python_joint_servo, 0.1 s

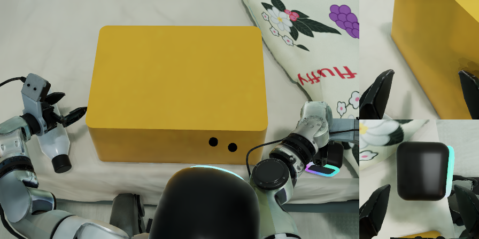R joints -94 -2 -81 40 1 26 -74, 348 -245 538, -2 -37 -93, -100 2 1, 77. L joints -28 65 11 50 -45 9 -64, 310 364 602, 80 -41 -43, -37 -91 18, 77. Camera -1 -3 1351, 39 13 -91, 23 -97 -3
right.servo_j([-1.640, -0.031, -1.413, 0.690, 0.009, 0.460, -1.293])
right.gripper.move(0.077)
left.servo_j([-0.486, 1.133, 0.186, 0.871, -0.793, 0.157, -1.119])
left.gripper.move(0.077)

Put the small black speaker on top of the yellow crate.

right.servo_j([-1.595, -0.055, -1.427, 0.772, 0.018, 0.401, -1.244])
right.gripper.move(0.078)
left.gripper.move(0.078)
